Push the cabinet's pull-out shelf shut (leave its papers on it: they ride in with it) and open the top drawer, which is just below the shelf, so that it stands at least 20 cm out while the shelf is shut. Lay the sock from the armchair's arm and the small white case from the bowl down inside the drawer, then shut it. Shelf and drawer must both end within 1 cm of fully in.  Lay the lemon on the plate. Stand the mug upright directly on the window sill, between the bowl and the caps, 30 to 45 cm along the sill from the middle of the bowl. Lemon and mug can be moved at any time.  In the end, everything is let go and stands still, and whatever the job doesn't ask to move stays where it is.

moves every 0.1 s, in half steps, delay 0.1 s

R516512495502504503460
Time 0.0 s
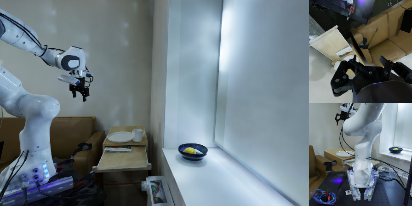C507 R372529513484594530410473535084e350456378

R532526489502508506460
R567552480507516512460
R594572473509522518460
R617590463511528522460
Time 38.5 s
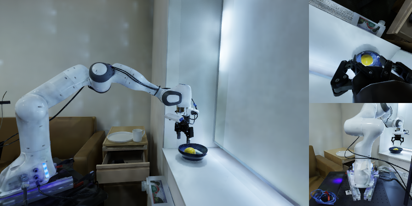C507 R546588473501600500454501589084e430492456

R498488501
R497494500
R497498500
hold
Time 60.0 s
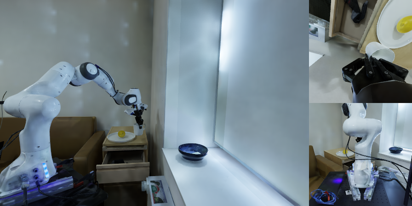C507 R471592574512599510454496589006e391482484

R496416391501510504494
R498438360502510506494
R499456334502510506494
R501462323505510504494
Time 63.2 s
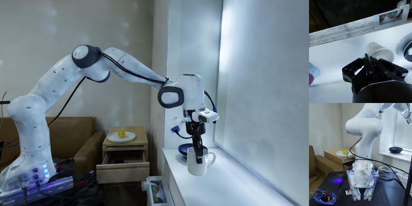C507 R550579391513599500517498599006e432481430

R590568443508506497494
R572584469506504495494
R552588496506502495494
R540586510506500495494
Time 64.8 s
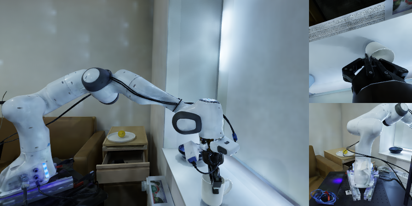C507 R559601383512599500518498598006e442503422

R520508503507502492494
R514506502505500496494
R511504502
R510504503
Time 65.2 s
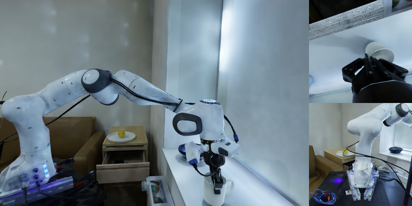C507 R561602383514599501519496598006e443504420

R505504504
R501504502
R498504501
R498504501
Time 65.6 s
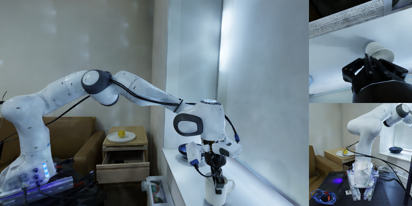C507 R562602383515599502519495598006e443505420

R498504501
R497500502500500500540
R497498502500500500540
R497476502500500500540
R496454498500500500540
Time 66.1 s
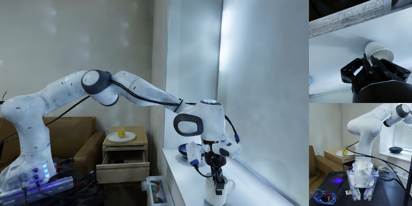C507 R562602383515599503519494598025e443505420

R496420501498500501535
R490390500500500503527
R483388520500496503518
R479398538498492504510
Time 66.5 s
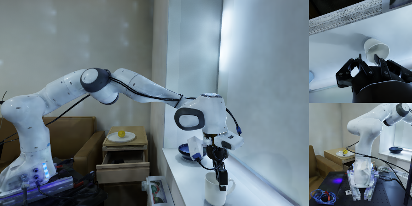C507 R565591384518598504518493598058e442502420

R474432579495484504500
R469466613494478502500
R464490643494472502500
R465500658492468499500
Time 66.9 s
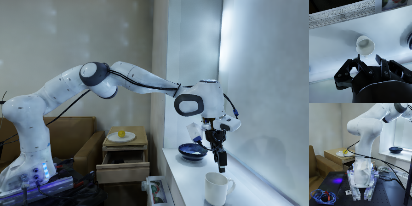C507 R567583399519598506509492599060e440496426

R467500661492466496500
R467498661492464496500
R467496657492464496500
R467494654494462495500
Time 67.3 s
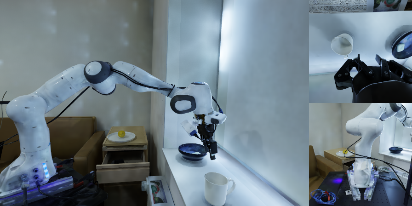C507 R567585427521597508492494599060e437493436

R469494653492462493500
R472494653492462493500
R473494652492464493500
R476496652492464493500
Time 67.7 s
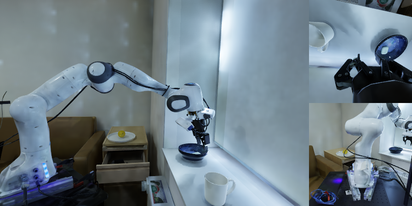C507 R566585453524596512474495596060e434493445

R481502649491466492500
R488510646491468492500
R495530621490476493500e501534532
R501550599491482494500e507552527
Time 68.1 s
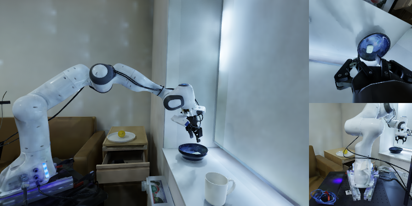C507 R563586479525596516459496591060e433495451

R506554565492490496500
R510550540492498496500
R510530517492500496500
R508514507492502496500
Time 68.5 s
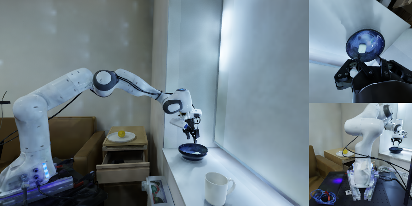C507 R564594488525595516455496589060e434501454

R506502501493502498500
R503496498493502498500
R502496496492502499500
R500498493492502499500
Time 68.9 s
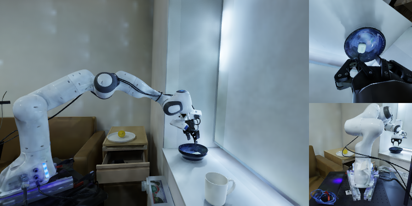C507 R564594489526595516455497589060e434503454

R498500494493502500500
R496502498
R496502498
hold
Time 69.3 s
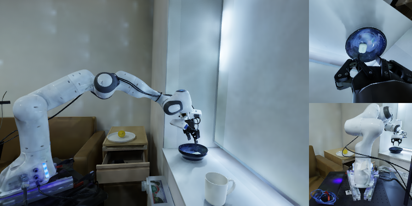C507 R565594488526596514456499590060e434503454

hold
hold
hold
hold
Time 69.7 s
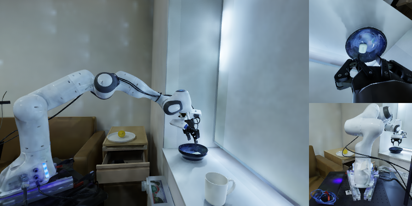C507 R564594488526596513456500590060e434503455

hold
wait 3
R513514500502506496500
R528528497502512493500
R538548497504516492500
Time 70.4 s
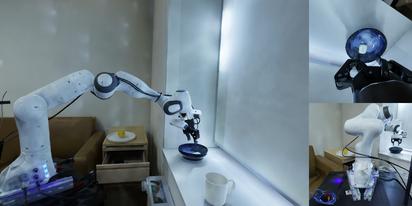C507 R564595488526596512457500590060e434504455

R546562495506516488500
R543570498506512488500
R537572500504508489500
R530568503506506491500
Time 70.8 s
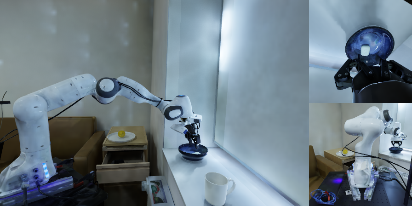C507 R567605486528595510463501593060e436512455

R525562507507504492500
R522552506508502494500
R522546506508502494500
R522534506508502494500
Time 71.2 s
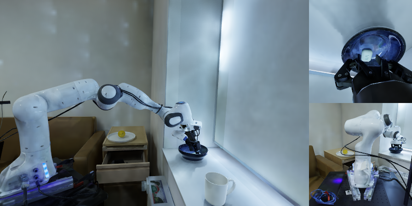C507 R568614486529595509464502593060e437519454

R522528506510502493500
R519516506510502493500
R519508506510502493500
R516500505509502496500
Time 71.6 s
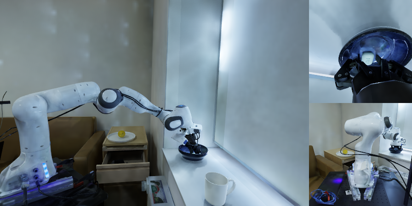C507 R568618486530595509464503593060e438523453

R516498505509502496500
R514498505509502496500
R512500503509502496500
R511502502508500497500
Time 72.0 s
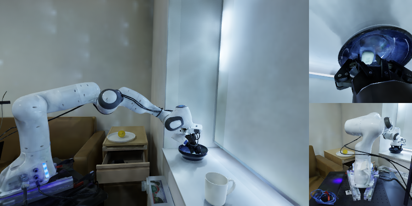C507 R569617487530595510465502594060e438524453

R508502501
R504502502
hold
hold
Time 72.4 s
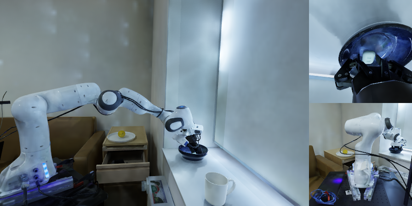C507 R571617487532594512466499594060e439525452

hold
hold
hold
hold
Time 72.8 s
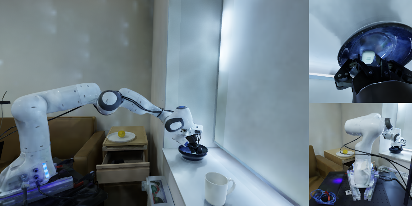C507 R571617487532594513465499593060e439525452

R499498498498500501460
R499498498498500501460
R499498498498500501460
R499500498498500501460
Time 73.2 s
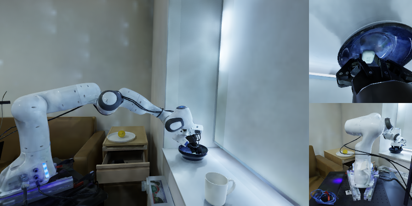C507 R571617487532594513464499593045e439525452

R499500498498500501460
R499500498498500501460
R499500498498500501460
hold
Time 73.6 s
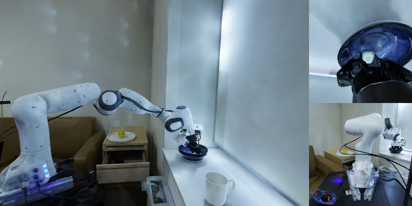C507 R571617487532594513464499593045e439525452

hold
hold
hold
hold
hold
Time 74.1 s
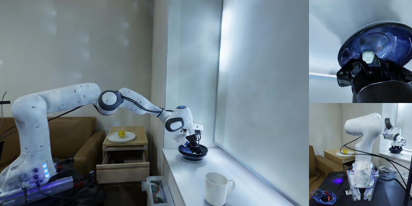C507 R571617487531594512464500593045e439525452

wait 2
R493480498
R489458496
R481428494
R471404491
R458390491
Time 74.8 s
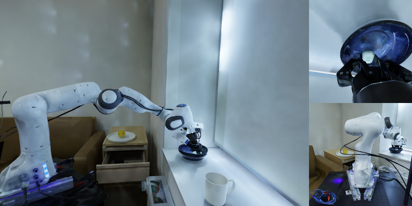C507 R571611487533594512464501593045e438520453

R447386489
R420402492
R396418495499502506490
R355450503500502507490
